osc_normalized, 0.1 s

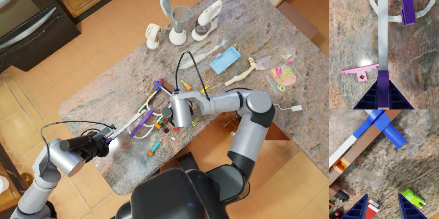R 298 -214 67, 10 -12 -99, -31 -95 8, 41. L 330 166 131, 8 -28 -96, -96 -27 0, 14. Camera 223 -84 960, 15 -7 -99, -43 -90 0

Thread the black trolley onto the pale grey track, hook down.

[-0.029, 0.074, 0.008, 0.018, 0.033, 0.100, 0.19, 0.000, 0.000, 0.000, 0.000, 0.000, 0.000, 1.00]
